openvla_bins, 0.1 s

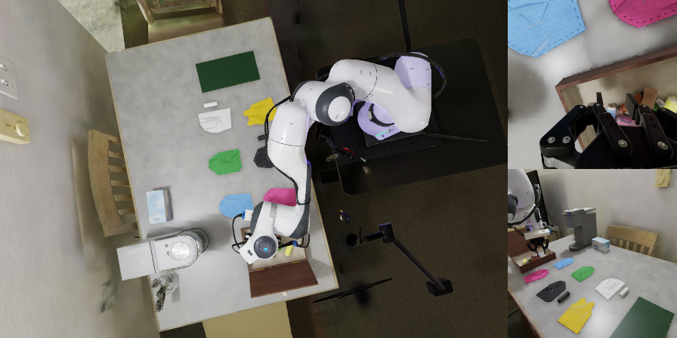R 33 268 1333, 0 11 99, 99 13 -1, 40. Camera 1414, 0 -10 -99

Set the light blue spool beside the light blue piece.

128 128 128 128 128 128 117
